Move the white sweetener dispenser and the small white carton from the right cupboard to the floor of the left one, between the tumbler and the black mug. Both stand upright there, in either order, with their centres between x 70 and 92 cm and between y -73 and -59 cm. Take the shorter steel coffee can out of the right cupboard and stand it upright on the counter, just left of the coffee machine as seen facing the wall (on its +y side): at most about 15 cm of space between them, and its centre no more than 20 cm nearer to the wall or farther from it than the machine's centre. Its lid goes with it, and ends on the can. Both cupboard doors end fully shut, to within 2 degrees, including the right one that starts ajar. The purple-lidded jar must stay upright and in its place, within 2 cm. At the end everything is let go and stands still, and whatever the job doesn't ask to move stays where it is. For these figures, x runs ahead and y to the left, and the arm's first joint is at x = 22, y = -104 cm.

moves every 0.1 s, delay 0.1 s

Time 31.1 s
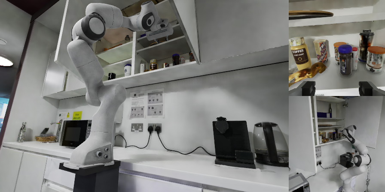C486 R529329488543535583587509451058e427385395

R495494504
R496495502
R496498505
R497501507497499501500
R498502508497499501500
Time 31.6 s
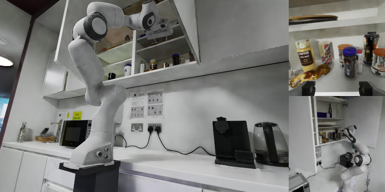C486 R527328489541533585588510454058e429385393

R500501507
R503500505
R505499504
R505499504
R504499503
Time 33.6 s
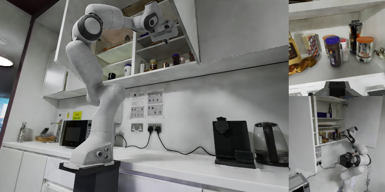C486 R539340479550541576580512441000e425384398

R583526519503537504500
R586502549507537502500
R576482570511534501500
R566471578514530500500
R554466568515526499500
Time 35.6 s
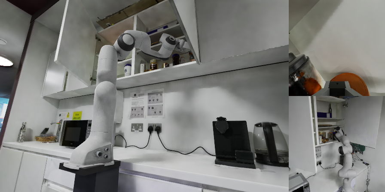C486 R595336510593532518503542409000e460373446

R494497510
R494497509
R495497508
R496497505
R498497502
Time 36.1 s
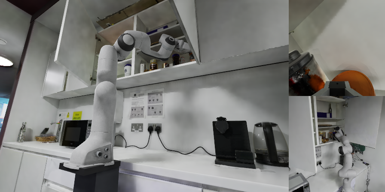C486 R594336512593531519504543410000e460373446

R499498500
hold
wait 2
R504501500500499500500
R507502501500498499500
R516504501
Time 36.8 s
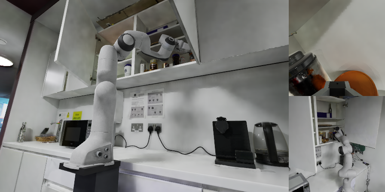C486 R594335513594530519505543410000e460373446

R524508501501499499500
R520514499
R514517499500500501500
R503517497
R493518494
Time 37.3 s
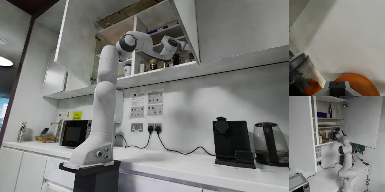C486 R598338512594529520506544410000e462374447

R489518492499501502500
R485518489
R480518483497504504500
R476518479497505504500
R473518473496507505500
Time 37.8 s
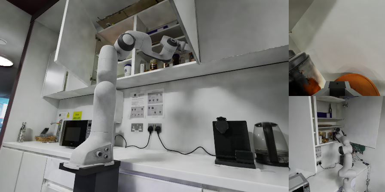C486 R596338511594527520506544410000e459373446

R471519469496508505500
R470519468496508505500
R469519469496507504500
R466519475496508504500
R464519480496508504500
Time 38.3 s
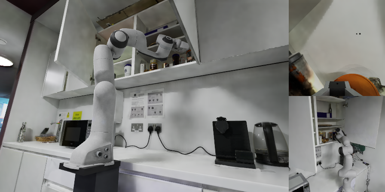C486 R588338504595527513500541409000e450372443

R464518488497507504500
R465517495497506504500
R478511502498503505500
R491504506499500506500
R498496504499499505500
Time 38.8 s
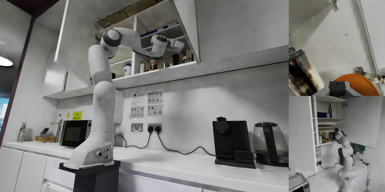C486 R579338502596528507495539408000e441371441

R501488502500499505500
R486488495499499504500
R472491489499499504500
R465499487499497504500e471502482
R459506484499496503500e463504478
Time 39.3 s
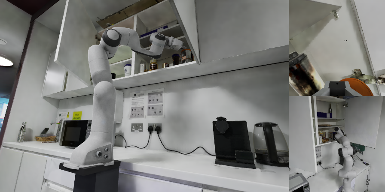C486 R576333501596529506494540409000e439371441

R463517484495491501500
R470525483491488499500
R477532484485482496500
R481536484482478494500
R484537487480475493500
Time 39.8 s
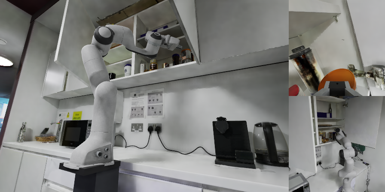C486 R567336497596525514506531405000e430372434

R485536488480475492500
R488532492481476492500
R490528495481478492500
R494514499487486495500
R497502503493494498500
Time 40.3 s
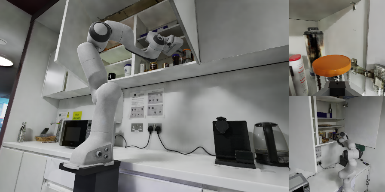C486 R566346494592520534534504406000e429374424

R496497503497498500500
R497496502
R498498500
R499499498
R499500498
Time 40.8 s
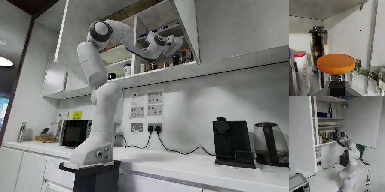C486 R565346495591520536537501407000e429374422

R499500498
R499500498
hold
hold
hold
hold
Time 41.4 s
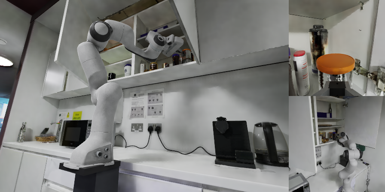C486 R565345495591521536537500407000e429374422

hold
hold
R502498500500500500540
R504497502500501500540
R504497502500501500540
R503498501500500500540
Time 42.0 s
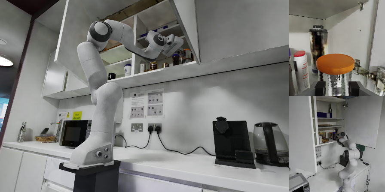C486 R565345495591521536537500407038e429374422

R504498502501500500532
R505497503501500499520
R511498506
R516498510
R523500514
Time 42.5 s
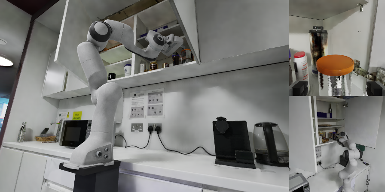C486 R565344495591521536537500407078e429374422

R530502518502501499500
R533503519502500499500
R534503518
R530503517502499498500
R527502515
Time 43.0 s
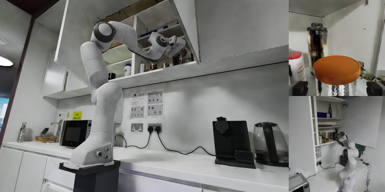C486 R571346498591522535536500407078e434373426

R521501515500499498500
R516500516
R512502508
R508504500502500499500
R508504499
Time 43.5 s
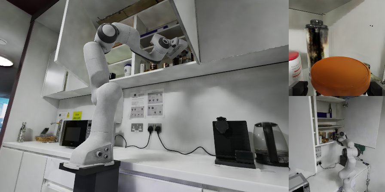C486 R574347500591522536537499407078e437372428

R507504499
R507504501
R506504502
R506504502
R506504502
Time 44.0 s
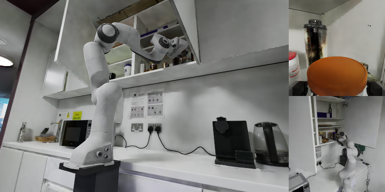C486 R575347500591522535536499407078e437372428

R506504503
R505503503
R503502504
R502500503
R500499502
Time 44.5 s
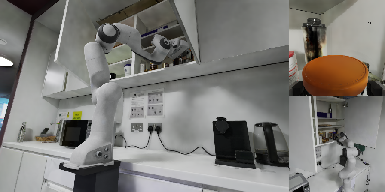C486 R576348500591521536537500407078e438372429

R499498501
R499498501
R499498500
R499498500
R500498499
R500498499
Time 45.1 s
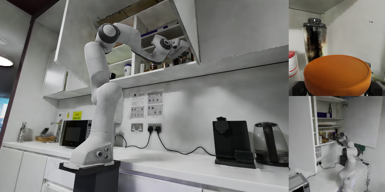C486 R576348500591520536537501407078e438372429

hold
hold
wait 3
R499501499499500500494
R498502498498501500494
R498502498498500500489
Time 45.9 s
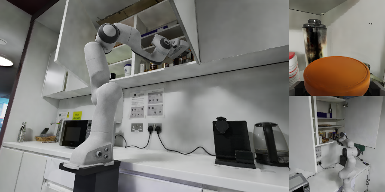C486 R576348500591520536537500407073e439372429

R499502499499500500489
R497503497498500501494
R495503496498500501494
R491500492498501500494
R486498488499501499504
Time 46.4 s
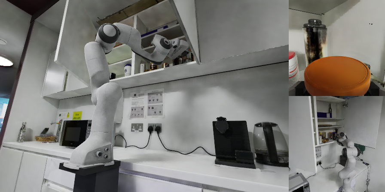C486 R576348500591520536537500407072e438372428

R478496478500501497500
R471495469502501496500
R466498457505501494500
R463503449507500492500
R466509447508500491500
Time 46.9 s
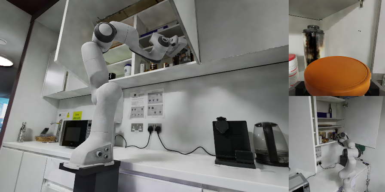C486 R572345494592516535536500407072e434373426

R469514449508500490500
R475524457506501492500
R480531465505503494500
R489551476504505500500
R495566485504507504500
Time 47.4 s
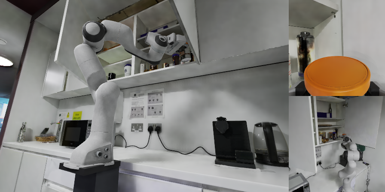C486 R566351478594504534534505406072e423375423

R501577496503508509500
R507581503502509511500
R506576504500510511500
R504570503499511510500
R503570498498513510500
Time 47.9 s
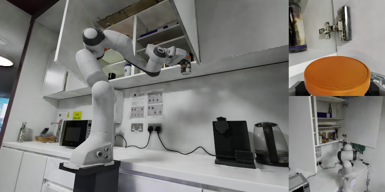C486 R568379478595515525524510403072e419375438

R502572493497515510500
R501584488494518512500
R500594484492521513500
R497605480488526511500
R495612476485530509500
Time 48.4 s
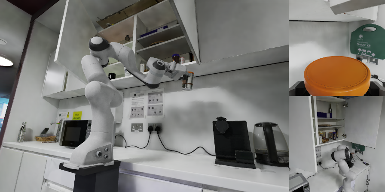C486 R571409479594533509507508401072e422379460

R494610475482533502500
R495608474480535495500
R499600478481536488500
R504594482481536484500
R507595485484536482500
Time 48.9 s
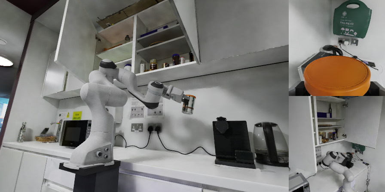C486 R571450481589540476475496403072e424402496

R510596490488536481500e496664559
R510600492491535483500e503648537
R510605492494535485500
R509598488495533487500
R510589484497531489500
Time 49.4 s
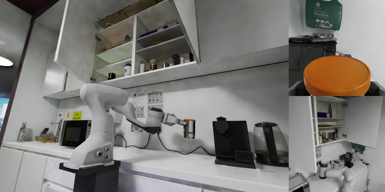C486 R570489485574524437437495423072e422446515

R509572480498523493500e535548506
R509561477500516496500e533531505
R508548476502509499500
R507538477502504500500
R508519481500501500500
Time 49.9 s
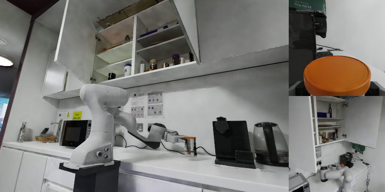C486 R570513487562520424422501437072e429462517

R510506486499499499500
R504506478498502500500
R497510470498506501500
R496511468497507501500e507503501
R496511468497507501500e507503501
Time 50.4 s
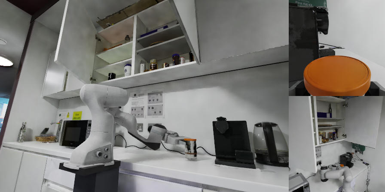C486 R571515488563521425423503436072e430462517

R497510470498506501500
R498509472498505502500
R499508472498505502500
R499508472498505502500
R499507475498504502500
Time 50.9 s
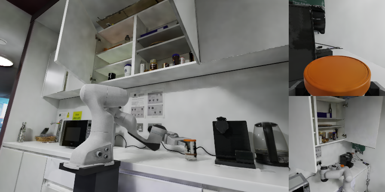C486 R570517485561520423422502438072e430463517

R500505483499502501500
R500502493
hold
R500500503
R500500503
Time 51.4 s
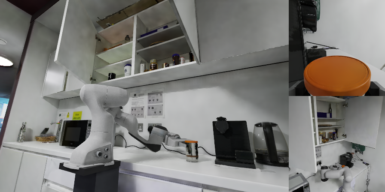C486 R570518479558520421419500441072e432463517

R499500503
R499500503
R499500502
hold
hold
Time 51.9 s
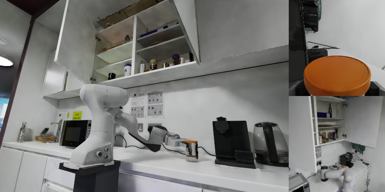C486 R570518480559520422420501440072e432463517

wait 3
R497498497501501502514
R495496496501502504507
R491495501502502505506
R487495508503502505500
R481491517504502506500
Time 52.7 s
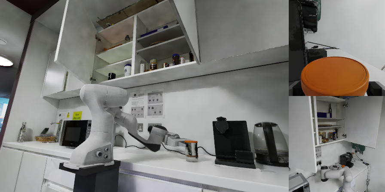C486 R569518480559520422420500440077e430462517

R476487523504502506500
R475481520503503506500
R476476515502503505500
R477468509503500508500
R477461505505498512500
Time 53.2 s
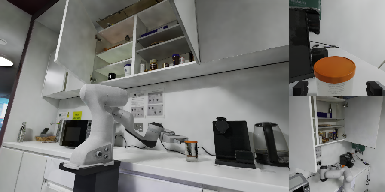C486 R562513488559524423420501440077e424455516

R472449504506492521500
R467440507508487528500
R464434510508483536500
R461433511508481541500
R464432515506480542500e490373434
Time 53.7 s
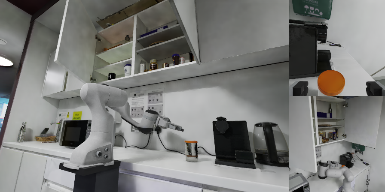C486 R555490492563538432431486429077e414434509

R468432519504479540500e496387427
R470425523501477536500
R471418527498475531500
R469415528501471526500
R467413529505467521500
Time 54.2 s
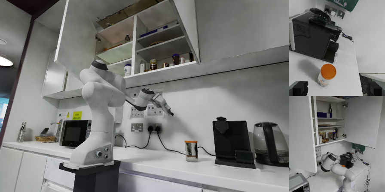C486 R544460500559564450465465413077e406400485

R465410524509463515500
R463408518513461511500
R462407511515460510500
R461407506515460510500
R459406504515460509500
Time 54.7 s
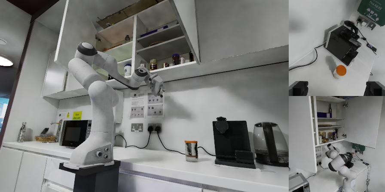C486 R531425509563577489515474404077e397388453

R456402506516459508500
R456400520519457505500
R458400532521456502500
R462409543523458497500
R467418549524461494500e540486459
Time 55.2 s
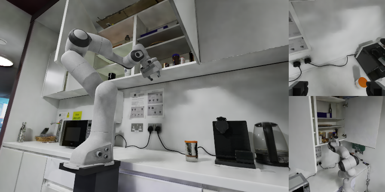C486 R516392516551577539563497423077e400385426

R474429550523466493500e544484468
R479436550523469493500
R479433553524469491500
R477426555527469489500
R476430554528471488500
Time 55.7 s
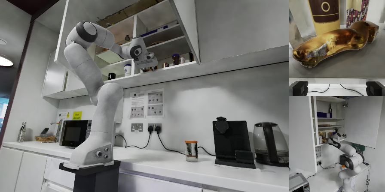C486 R503369534533555577590507457077e412382413

R476438552528473488500
R491461546518479490500
R505480540508485491500
R499465509509492495500
R486440481514496498500
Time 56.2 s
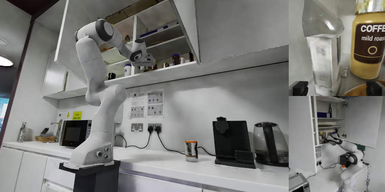C486 R494357551513533594599502486077e428377411

R485440473514497499500
R487452473511498499500
R494472480507498499500
R499484487504499500500
R502489491503499500500
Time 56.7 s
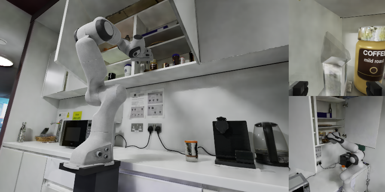C486 R490344548511523597599502488077e428378409

R502490491503499500500
R502490491
R501491492
R500493495
R499496498
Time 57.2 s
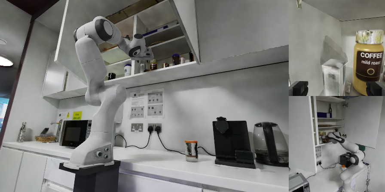C486 R491342546511520597599502488077e428378408

hold
hold
R500501502
R501501502
R501501502
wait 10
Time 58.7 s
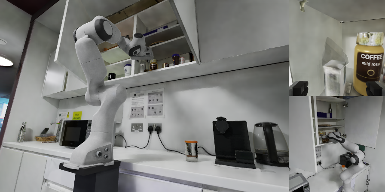C486 R490342546510520597599502489077e428378407

hold
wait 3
R501496505502500500491
R503494510504500499491
R502492526506500498500
R501492541506499498506
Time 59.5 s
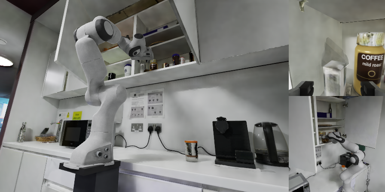C486 R490341547510519598599502490065e429378409

R500494542505499498500
R501495538503500499500
R505496523
R507495510502502500500
R513495499501503501500
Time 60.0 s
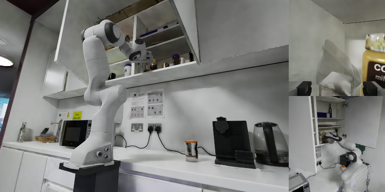C486 R491342559509515599600501491068e435374416

R518495493501504502500
R506498497500502500500
R491500503498500498500
R487501505
R489501504
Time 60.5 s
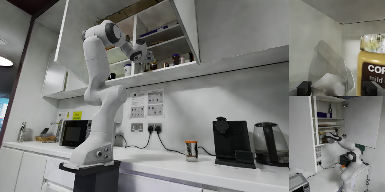C486 R492341559510514598599501490068e435374417

R495501502
R500500500
hold
hold
hold
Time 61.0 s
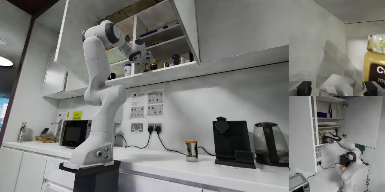C486 R490341560509515598600499491068e435374417

hold
hold
R500500500500500502495
R500499500501500501495
R500499499501500501491
